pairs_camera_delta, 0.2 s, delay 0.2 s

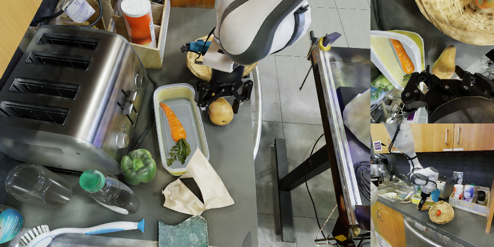R 94 -26 663, -5 76 65, 96 -14 23, 81. Camera 609, 0 -46 -89

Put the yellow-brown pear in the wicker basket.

position x=+1 y=+0 z=-1 rotation rx=-0.2 ry=+0.2 rz=-0.1 grip=-58
